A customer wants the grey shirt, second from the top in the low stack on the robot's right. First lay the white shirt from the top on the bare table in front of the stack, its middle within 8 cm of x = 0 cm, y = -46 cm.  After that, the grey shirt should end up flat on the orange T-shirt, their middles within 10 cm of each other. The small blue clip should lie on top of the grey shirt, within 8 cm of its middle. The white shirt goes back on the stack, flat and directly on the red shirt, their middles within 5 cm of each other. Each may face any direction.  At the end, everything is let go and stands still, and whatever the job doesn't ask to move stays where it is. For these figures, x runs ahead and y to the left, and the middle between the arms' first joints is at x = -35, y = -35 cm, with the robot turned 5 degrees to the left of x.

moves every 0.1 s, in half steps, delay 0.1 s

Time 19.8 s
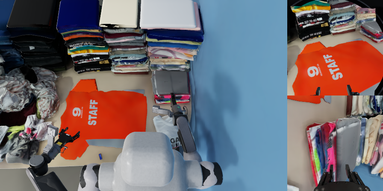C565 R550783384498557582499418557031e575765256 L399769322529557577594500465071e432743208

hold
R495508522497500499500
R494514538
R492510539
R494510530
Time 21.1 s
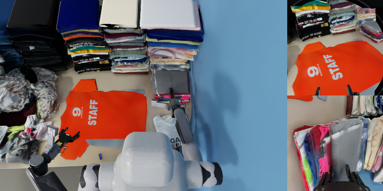C565 R549787396499559581499419559031e575764267 L399769322529557577594500465071e432743208

R499510498500498500489
R498512497498498501489
R501512497498500501472
R502508499500500500478
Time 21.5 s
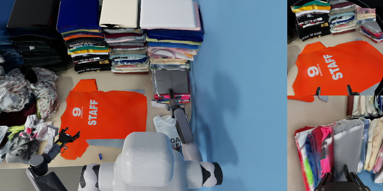C565 R549788396498559581499419559012e575764266 L399769322529557577594500465071e432743208

R500504500500500500489
R500502500500500500490
R500502500500500500490
R500502500500500500490e508498505
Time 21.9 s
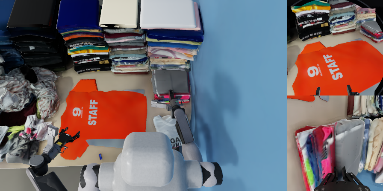C565 R549789396498558581499419558010e575764266 L399769322529557577594500465071e432743208

Re508498505
hold
R500498500507500500490
R500496500514500500490
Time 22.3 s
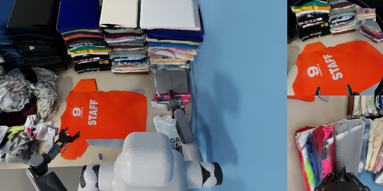C565 R549788396498556582499417556010e576764265 L399769322529557577594500465071e432743208

R501494497522500500490
R499492498526500500490
R499492496526500500491
R499490496527500501491
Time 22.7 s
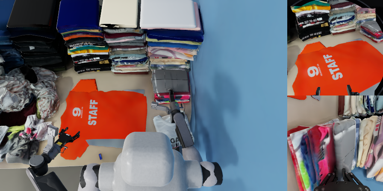C565 R549786396498540591499409540010e576764260 L399769322529557577594500465071e432743208

R499472496517500501491
R498456497507500500491
R498420501
R502406499
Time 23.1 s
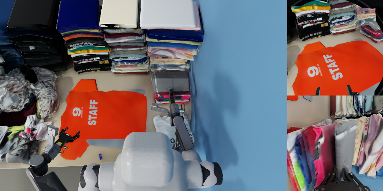C565 R548780395498534594499406534010e576764257 L399769322529557577594500465071e432743208

R501402494
R502406492508500502491
R501442494507500500491
R502474499
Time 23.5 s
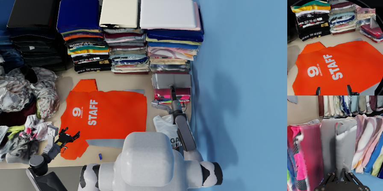C565 R548765394497532595499405532010e577764258 L399769322529557577594500465071e432743208

R500492500
R500492500
R500492500
R498492501
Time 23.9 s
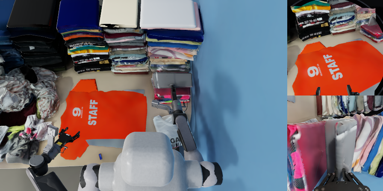C565 R549764394498532595499405532010e578764258 L399769322529557577594500465071e432743208

R498494501
R498496501
hold
hold
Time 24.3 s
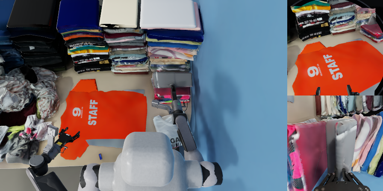C565 R549763394498531595499405531010e578764258 L399769322529557577594500465071e432743208

R470500494500492500491
R440500489500484500491
R425502484500478500491
R427502483500478500491
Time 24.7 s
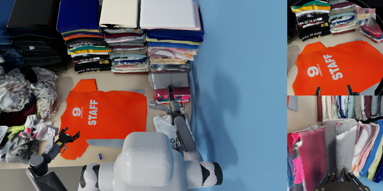C565 R539763392489531594496405531010e578764258 L399769322529557577594500465071e432743208

R427502483500480500491
R426502486500480500491
R426500486501480502491
R426504486500480500491
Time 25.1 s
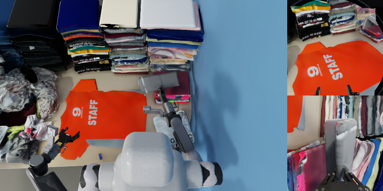C565 R526763389477531592492405530010e578764259 L399769322529557577594500465071e432743208

R425506484498480501491
R425506484498480501491
R425508484500480500491
R427510483500480500491
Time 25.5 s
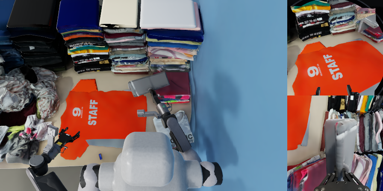C565 R512763386464531588488405528010e576764261 L399769322529557577594500465071e432743208

R427514483497480499491
R427514483499482498491
R429514482500484500491
R429518482498484501491
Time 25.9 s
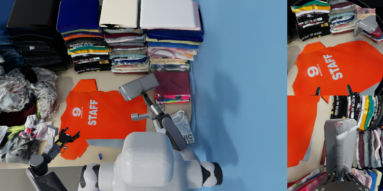C565 R497766382453531583484405527010e574765264 L399769322529557577594500465071e432743208

R429520482497482499491
R429520482499482498491
R429518482499484498491
R428520480499484498491
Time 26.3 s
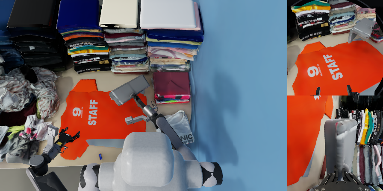C565 R483769379444532576480405526010e571765267 L399769322529557577594500465071e432743208

R428520480500482500491e492496532
R428520480498482501491e494494535
R431522483499484498491
R431520483499484498491
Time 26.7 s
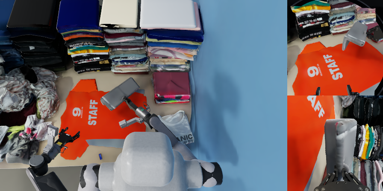C565 R467774374434533568477406523010e568764273 L399769322529557577594500465071e432743208

R428518480499482498491
R428518480499482498491e482490538
R428518480499484498491e484488541
R430518481499484498491
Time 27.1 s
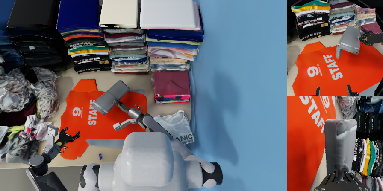C565 R453778370427534559473406521009e563763279 L399769322529557577594500465071e432743208

R430518481500482500491
R428518480500482500491
R453542490498482497491
R476560499498480497491e500480548
